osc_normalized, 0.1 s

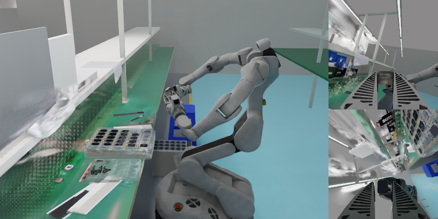R 267 -36 285, 19 96 19, -33 24 -91, 47. L 252 28 306, 44 -86 26, -90 -39 22, 41. Base. Camera -70 1716 833, 19 -92 -34, -98 -20 0

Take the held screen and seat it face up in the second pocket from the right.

[0.000, 0.000, 0.000, 0.001, -0.005, -0.001, 0.19, -0.001, 0.003, 0.000, 0.000, 0.000, 0.000, 0.43, 0.000, 0.000, 0.000]
